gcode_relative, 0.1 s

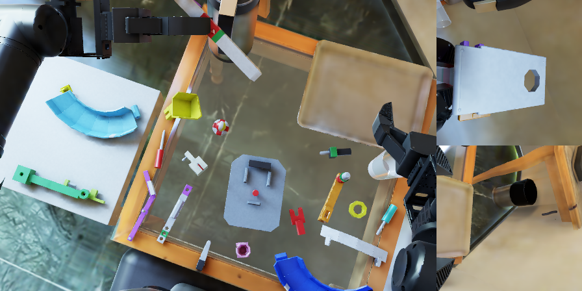R 474 -229 322, 81 12 -57, 14 -99 -1, 94. L 478 141 375, 25 -96 13, -44 1 90, 20. Camera 172 16 1086, 18 6 -98, 31 -95 0

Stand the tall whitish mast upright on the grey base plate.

T2 G91 G1 X-0.1 Y1.8 Z-0.8 A0.5 B-0.1 C-0.1 S0.0
